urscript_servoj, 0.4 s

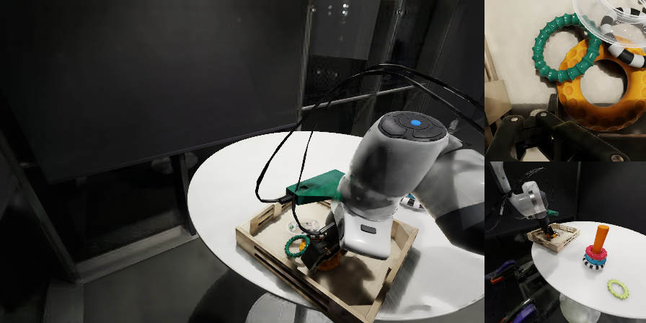R joints 15 30 7 -131 -50 169 -109, 502 240 8, 25 -1 -97, -3 -100 0, 88. Camera 283 556 444, 77 -42 -47, -50 -87 -4
servoj([0.2536, 0.5165, 0.1227, -2.2862, -0.8657, 2.9453, -1.8993])
rq_move(1)

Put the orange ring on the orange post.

servoj([0.2494, 0.5236, 0.1247, -2.2786, -0.8562, 2.9417, -1.9047])
rq_move(0)
